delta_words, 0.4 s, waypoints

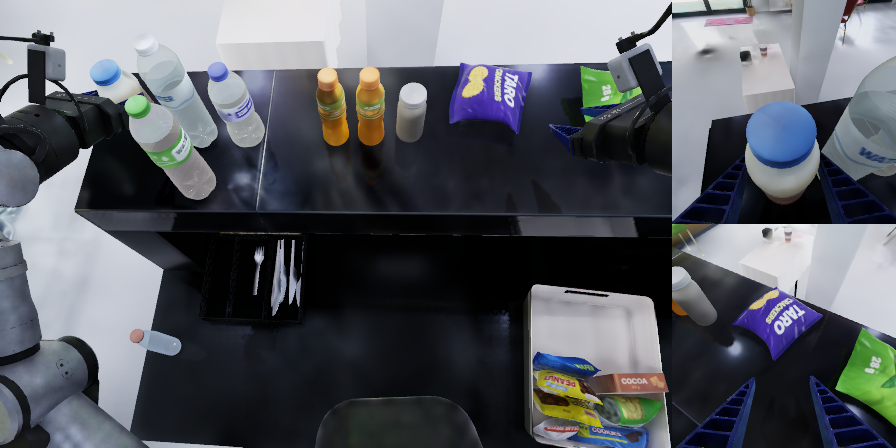R 298 573 396, -37 62 69, 88 0 47, 56. L -403 555 479, 21 46 86, 97 -1 -23, 64. Camera 1099, -8 92 39, 100 9 0

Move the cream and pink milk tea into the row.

R right 0 tipaway 0 open 1 L up 4 tipaway 1 close 15
